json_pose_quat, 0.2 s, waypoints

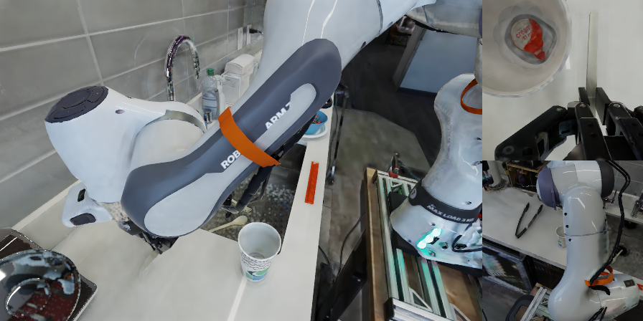R 566 348 239, -2 -14 -99, -100 9 0, 14. Camera 321 553 692, 27 -75 -61, -92 -38 6
{"arm": {"position": [0.566, 0.348, 0.239], "rotation": [0.055, 0.673, -0.736, 0.048], "gripper": 0.014}}

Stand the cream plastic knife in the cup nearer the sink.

{"arm": {"position": [0.553, 0.346, 0.270], "rotation": [-0.008, 0.688, -0.725, -0.033], "gripper": 0.000}}
